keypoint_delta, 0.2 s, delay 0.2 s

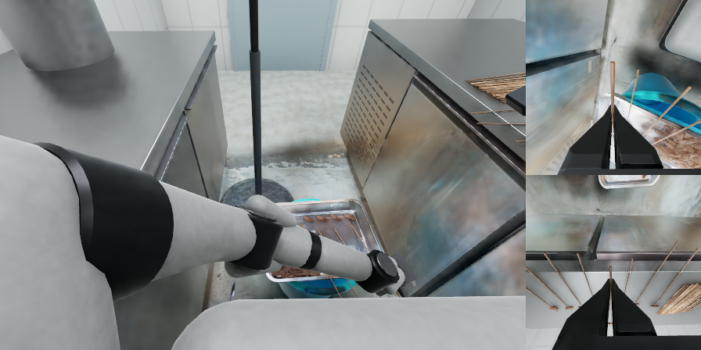R 526 241 344, 26 97 2, -1 -2 100, 2. L 339 659 248, 35 91 21, -88 40 -25, 1. Base. Camera 1094, 0 71 70, 100 0 0

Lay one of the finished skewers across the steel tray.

R489500496498500505495501495 L498476496504498503496501501 B500500500
